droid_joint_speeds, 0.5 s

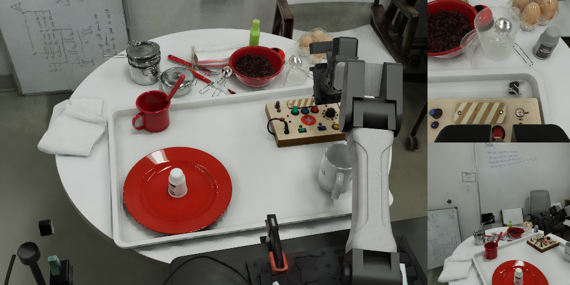R joints -18 159 122 -8 -11 -11, 613 -175 78, 72 -3 -70, -5 -100 0, 0. Camera -277 288 947, 67 -13 -73, -20 -98 0

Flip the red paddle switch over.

[-0.01, 0.01, 0.01, 0.00, 0.00, -0.01, 1.00]
